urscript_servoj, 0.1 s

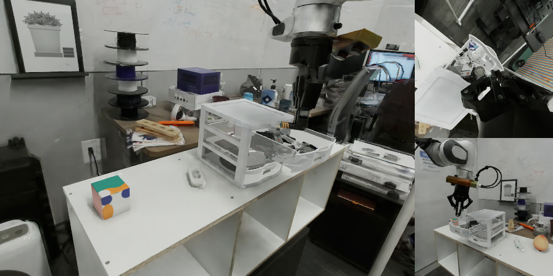R joints 9 8 -9 -114 8 112 -47, 532 36 207, -19 11 -98, -68 70 21, 13. Camera 278 504 365, 70 -59 -40, -61 -79 9
servoj([0.1631, 0.1426, -0.1488, -1.9909, 0.1355, 1.9533, -0.8286])
rq_move(217)

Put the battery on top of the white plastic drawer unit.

servoj([0.1631, 0.1424, -0.1501, -1.9743, 0.1080, 1.9129, -0.8196])
rq_move(255)
